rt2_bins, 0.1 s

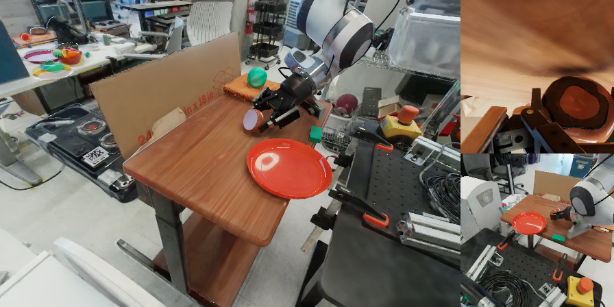R 596 36 27, 41 72 -56, -87 49 0, 60. Camera 381 510 347, 39 -66 -64, -83 -56 6

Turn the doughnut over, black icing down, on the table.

0 128 128 128 128 128 128 198
